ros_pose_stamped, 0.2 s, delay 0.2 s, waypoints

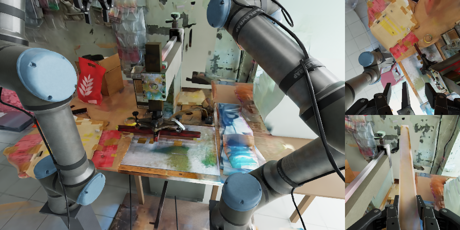R 511 -278 651, 85 14 -50, 16 -99 0, 35. L 253 179 668, 5 11 -99, 89 -47 -1, 64. Camera -392 -178 740, 82 13 -55, 15 -99 0
right_pose: {position: {x: 0.5110, y: -0.2785, z: 0.6508}, orientation: {x: -0.863, y: -0.071, z: -0.498, w: 0.041}}
right_gripper: {position: 0.0346}
left_pose: {position: {x: 0.2530, y: 0.1794, z: 0.6682}, orientation: {x: -0.854, y: -0.516, z: -0.051, w: 0.035}}
left_gripper: {position: 0.0639}

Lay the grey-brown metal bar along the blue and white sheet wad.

right_pose: {position: {x: 0.6051, y: -0.2711, z: 0.5037}, orientation: {x: -0.878, y: -0.062, z: -0.475, w: 0.024}}
right_gripper: {position: 0.0003}
left_pose: {position: {x: 0.2529, y: 0.1796, z: 0.6681}, orientation: {x: -0.854, y: -0.516, z: -0.051, w: 0.035}}
left_gripper: {position: 0.0632}
